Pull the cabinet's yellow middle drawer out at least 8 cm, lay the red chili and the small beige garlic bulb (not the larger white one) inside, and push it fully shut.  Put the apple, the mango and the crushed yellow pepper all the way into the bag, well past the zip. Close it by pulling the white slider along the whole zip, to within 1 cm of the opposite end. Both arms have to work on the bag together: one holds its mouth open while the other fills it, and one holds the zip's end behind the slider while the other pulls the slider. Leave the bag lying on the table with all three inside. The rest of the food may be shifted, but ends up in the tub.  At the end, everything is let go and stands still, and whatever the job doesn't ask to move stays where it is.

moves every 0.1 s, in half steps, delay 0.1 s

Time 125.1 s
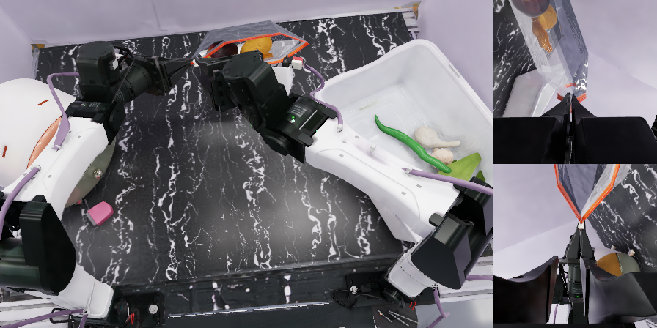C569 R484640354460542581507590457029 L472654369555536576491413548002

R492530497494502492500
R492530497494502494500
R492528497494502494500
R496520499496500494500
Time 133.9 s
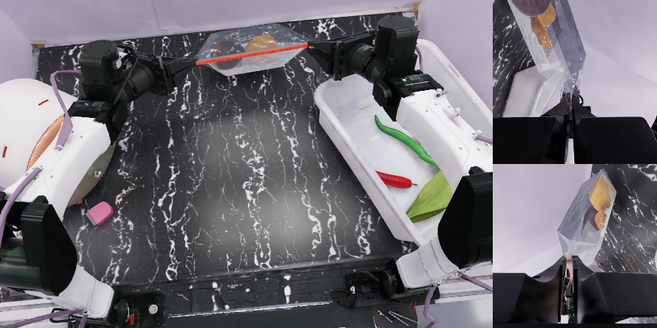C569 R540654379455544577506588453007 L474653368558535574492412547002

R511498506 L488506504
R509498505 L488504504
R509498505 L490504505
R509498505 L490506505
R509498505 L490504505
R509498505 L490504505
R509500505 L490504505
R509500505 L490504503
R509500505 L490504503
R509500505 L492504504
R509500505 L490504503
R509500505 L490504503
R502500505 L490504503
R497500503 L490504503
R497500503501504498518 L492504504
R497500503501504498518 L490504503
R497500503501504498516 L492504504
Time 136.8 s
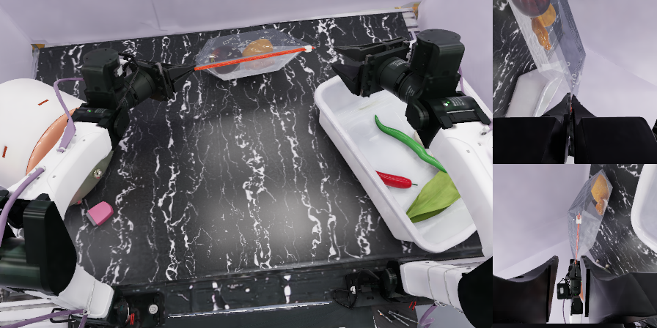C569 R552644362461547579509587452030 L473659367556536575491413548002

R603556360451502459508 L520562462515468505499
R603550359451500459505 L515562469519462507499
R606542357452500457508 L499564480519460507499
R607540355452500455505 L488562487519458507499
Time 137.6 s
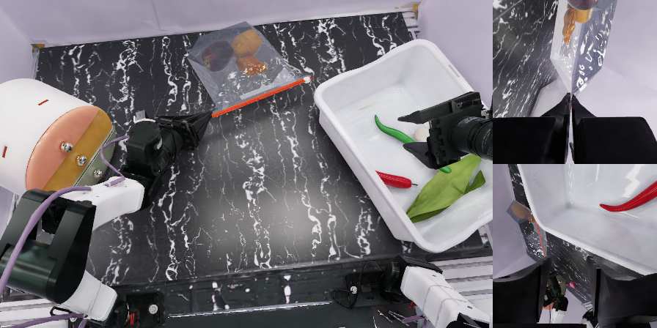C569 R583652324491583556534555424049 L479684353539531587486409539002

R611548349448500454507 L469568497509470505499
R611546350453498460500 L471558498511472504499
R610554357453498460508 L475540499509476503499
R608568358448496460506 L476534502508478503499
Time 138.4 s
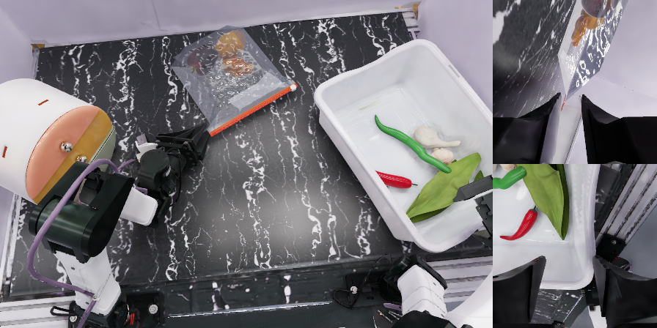C569 R612668287526594521542509410065 L475697350527525593482407531029

R535580480491496488500 L473500446496490505500
R530578487495500490500 L466484435499490504500
R525554494496500492500 L461468442505500534500
R522528497498502493500 L459468454509512565500
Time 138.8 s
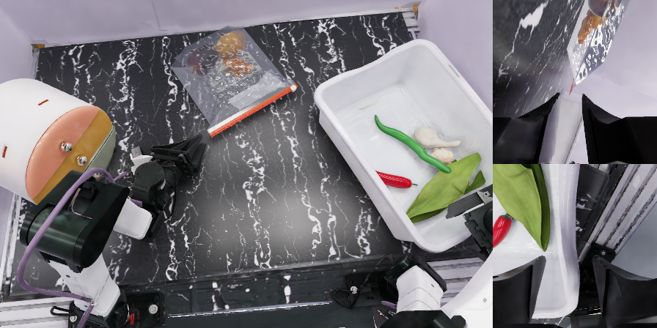C569 R615681283528594517545503411065 L472698341527528592483407533030

R522508499498502493500 L453478460509522593508
R517506495498504495500 L445504457503526611508
R512508491494504498500 L443540446492528623509
R510510491494504500500 L444560437483528630500
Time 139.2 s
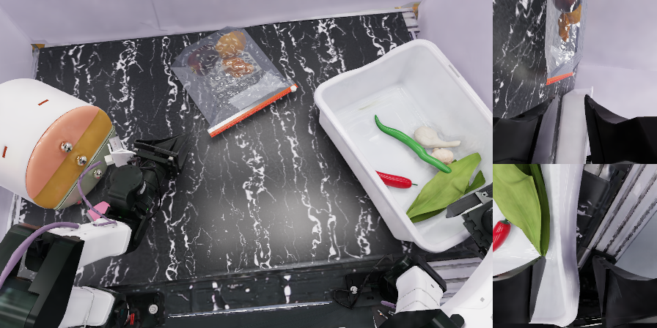C569 R616682285531593519546503411065 L466683337525521594516403518037

R508510490494504500500 L443564435481530631507
R505508493496504501500 L440558436481530631500
R501506496 L435546443485530631507
L434534447487530631500
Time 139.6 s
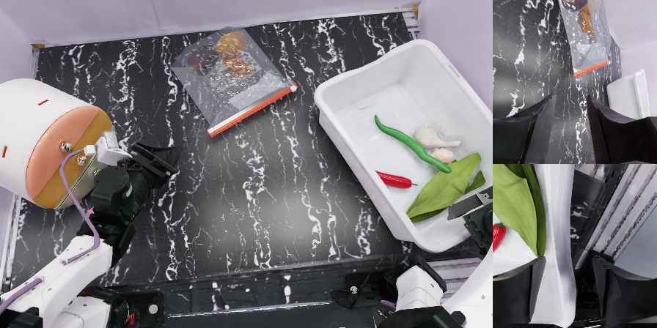C569 R617683283531593517545501410065 L460683329523533592566426510045

L431528450489528632506
L429520449491528633500
L426514450492530631500
L424506450492530631500
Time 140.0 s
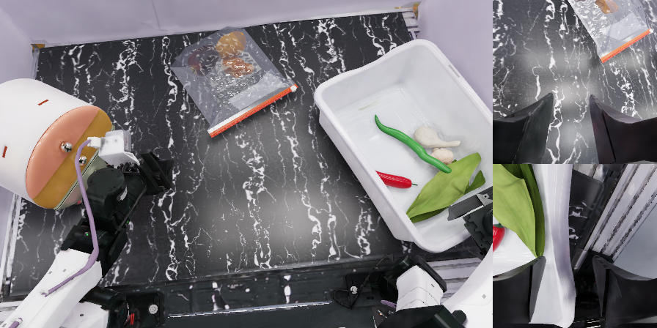C569 R618683283532593516544501410065 L454682323517541590596471495051

L421498453492530631500
L423492454492532631500
L422488455490532630500
L421484455490532630500
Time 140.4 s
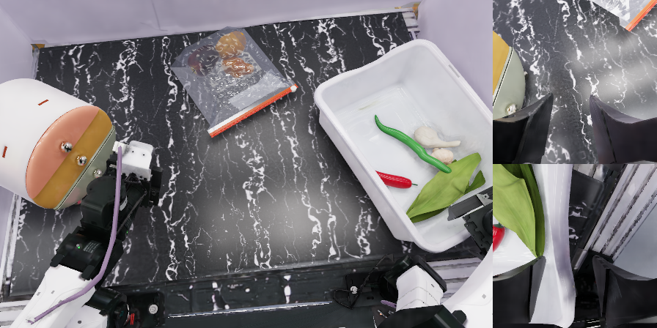C569 R618683283532594516544501410065 L447680317509545589594525477051

L424480458490532628500
L424476458492534629500
L427476461492534629500
L431482463492534631500
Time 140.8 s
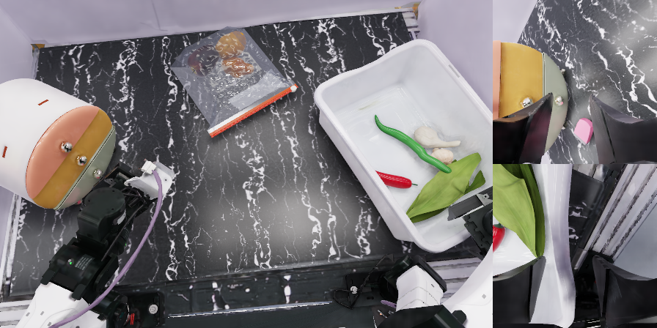C569 R618683283532594516544501410065 L440675313501545589563569464051

L432494465489530628500
L434504466485528626500
L432510476483522607500
L433506485485518590500
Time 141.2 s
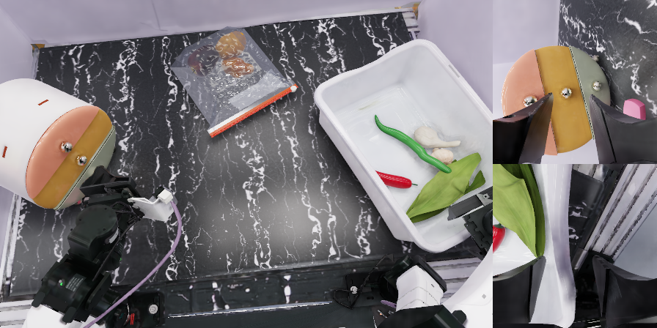C569 R618683283532594516544501410065 L433669309495539592515591462051

L441512494485510567500
L462520499484512552500
L487522500483512534500
L496518499488508523500
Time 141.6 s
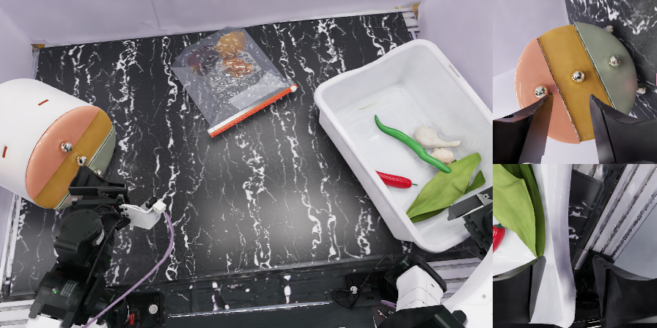C569 R618683283532594516544501410065 L424669309487539591487590460051

L499514497490504516500
L497514497492502512500
L495516496490500509500
L496516494491500507500
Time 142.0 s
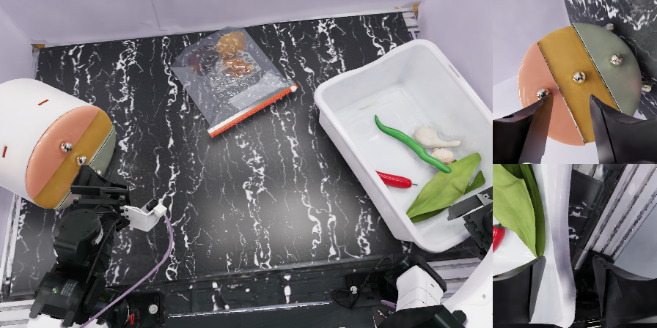C569 R618683283532594516544501410065 L424669309488539591481589459051

L496518494492498506500
L496518494492498506500
L496516494492498504500
L495514496492498504500
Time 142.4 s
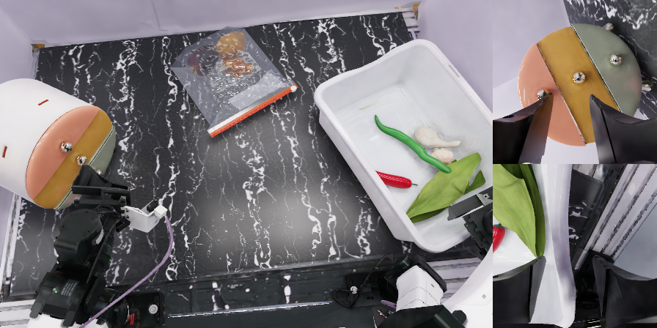C569 R618683283532594516544501410065 L424669309488540591479588458051

L495510496495498502500
L496506499
L496500499
hold
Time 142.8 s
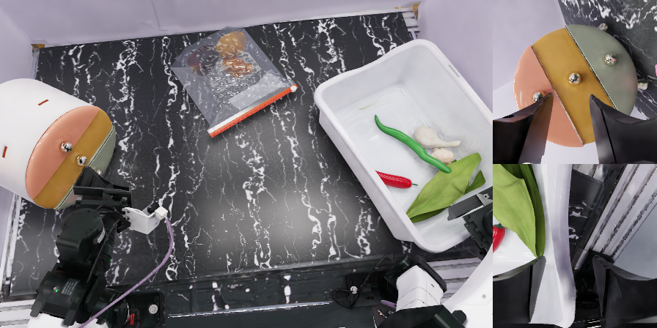C569 R618683283532594516544501410065 L424671309487542590478587456051

hold
R500500500500498500460
R500500500500498500460
R500500500500498500464
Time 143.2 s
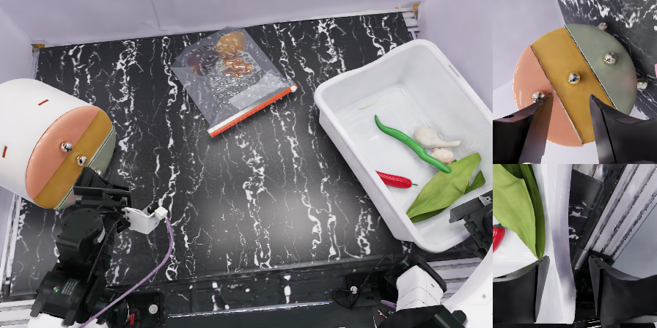C569 R618683284531593517544501410040 L424671308487543590478587456051

R501500496498498499491
R502500494496500499493
R502500494496500499493
R502500494496500499493
R501500496496500499533
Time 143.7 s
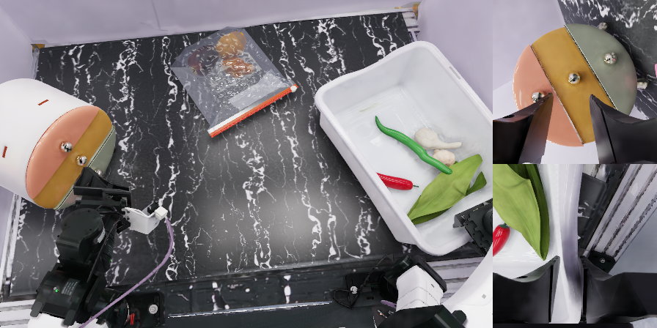C569 R617683284531593517544502410025 L424671308487543590478587456051

R501500496496500499533
R501500496498500499527
hold
hold
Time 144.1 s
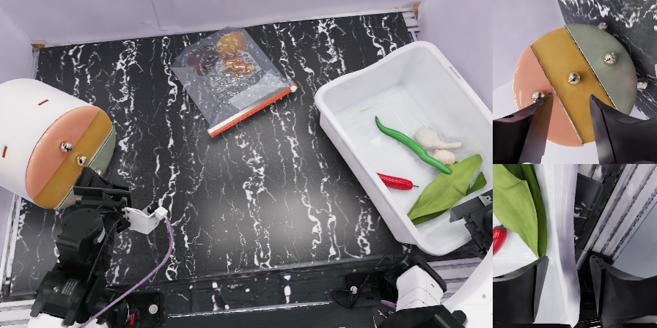C569 R618683283532593516544500410057 L424671308487543590478587456051

hold
hold
R497480501
R497462501
R498430506
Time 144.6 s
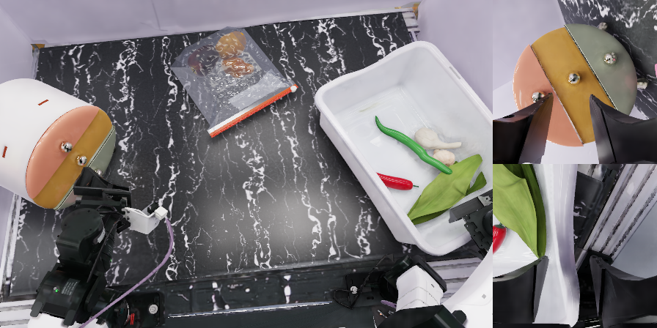C569 R617683283531594515544500410057 L424671308487543590478587456051

R500402511
R494408517503480503500
R483426519499464510500
R470454523496440518500
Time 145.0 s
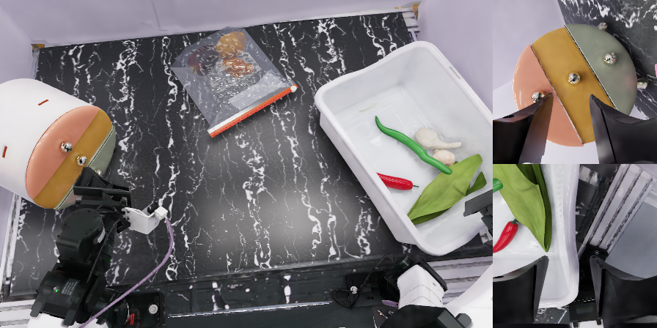C569 R619670284532593517546500411057 L424671308487543590478587456051

R464466530497426520500
R461474537499416521500
R459478545501412520500
R458488551507412517495
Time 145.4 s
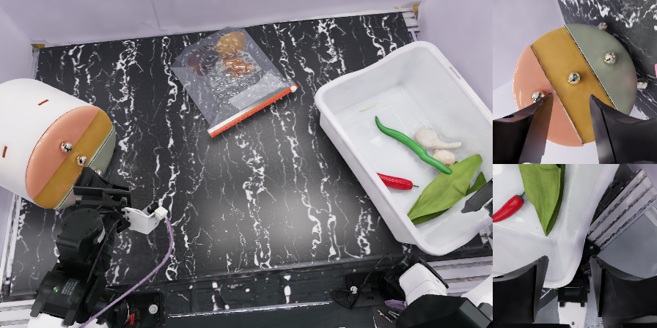C569 R616666287518596520571501430057 L424671308487543590478587456051

R458496553511412517495
R461502550521414514494
R464502547530414511500
R466506547537414509500
